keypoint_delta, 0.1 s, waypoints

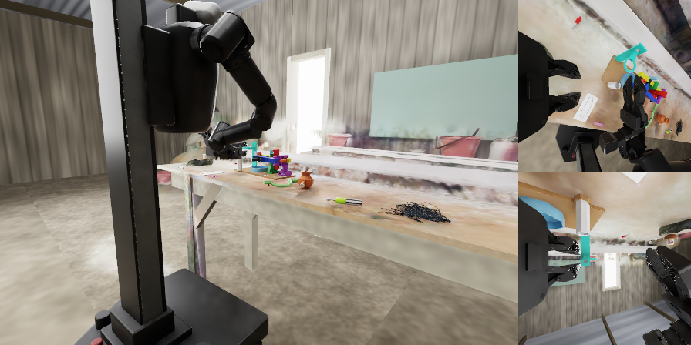R -73 129 1438, 33 0 94, 0 -100 0, 22. L -250 142 1486, 47 85 -24, -37 -5 -93, 32. Camera 258, 0 18 98, 100 0 0

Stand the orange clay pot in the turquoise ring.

R501500498501500500502500500 L500499499502501505499500497
